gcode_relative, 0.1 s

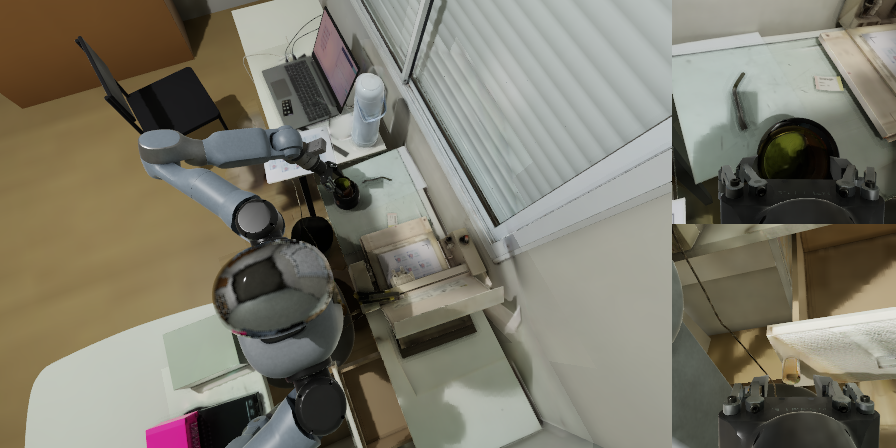R -31 -227 140, 64 20 -74, 1 -97 -25, 50. L 292 384 297, 51 -35 -79, -40 -91 14, 75. Camera 84 -83 1392, 11 29 -95, 93 -36 0

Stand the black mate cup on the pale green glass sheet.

T1 G91 G1 X0.0 Y0.0 Z0.0 A0.0 B0.0 C0.0 S49.7
T2 G91 G1 X-0.4 Y0.8 Z0.0 A0.1 B0.1 C0.0 S103.2
